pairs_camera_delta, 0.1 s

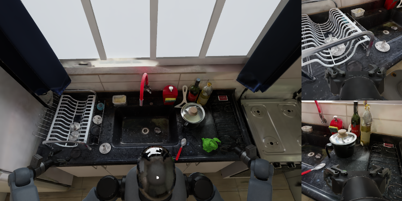R 474 249 1117, -31 -32 90, 93 -31 20, 103. L -556 352 1117, 30 -10 95, 89 39 -24, 92. Camera 1232, 0 -54 -84

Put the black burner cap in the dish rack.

L: position x=+0 y=+10 z=+16 rotation rx=-1.0 ry=+0.5 rz=+0.9 grip=+1
